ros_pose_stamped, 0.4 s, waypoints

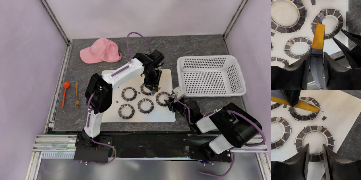R 270 -83 50, 72 63 -29, 66 -75 1, 26. L 301 -3 107, 9 -28 -95, -18 -95 27, 25. Camera -133 5 945, 44 10 -89, 11 -99 -6
right_pose: {position: {x: 0.2696, y: -0.0832, z: 0.0504}, orientation: {x: -0.749, y: -0.285, z: -0.560, w: 0.208}}
right_gripper: {position: 0.0260}
left_pose: {position: {x: 0.3011, y: -0.0030, z: 0.1068}, orientation: {x: 0.985, y: -0.081, z: 0.056, w: 0.139}}
left_gripper: {position: 0.0249}

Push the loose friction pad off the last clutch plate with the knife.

right_pose: {position: {x: 0.2723, y: -0.0796, z: 0.0605}, orientation: {x: -0.737, y: -0.284, z: -0.575, w: 0.212}}
right_gripper: {position: 0.0261}
left_pose: {position: {x: 0.3004, y: -0.0027, z: 0.1069}, orientation: {x: 0.985, y: -0.084, z: 0.057, w: 0.142}}
left_gripper: {position: 0.0008}
